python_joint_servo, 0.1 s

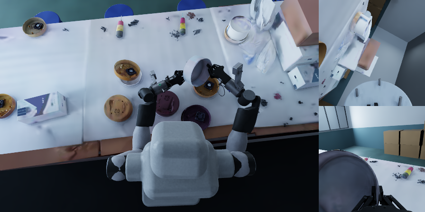R joints 3 18 19 -108 20 32 50, 513 -208 269, 77 63 -4, 62 -77 -11, 4. L joints -11 -8 9 -99 -137 30 51, 482 -92 242, 46 -89 0, 42 22 88, 6. Camera -10 60 1136, 32 1 -95, -3 -100 -2
right.servo_j([0.061, 0.309, 0.334, -1.890, 0.342, 0.555, 0.865])
right.gripper.move(0.004)
left.servo_j([-0.199, -0.138, 0.156, -1.720, -2.396, 0.525, 0.883])
left.gripper.move(0.006)

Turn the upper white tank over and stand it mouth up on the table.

right.servo_j([0.063, 0.313, 0.334, -1.886, 0.345, 0.556, 0.869])
right.gripper.move(0.000)
left.servo_j([-0.199, -0.138, 0.156, -1.720, -2.396, 0.526, 0.883])
left.gripper.move(0.004)
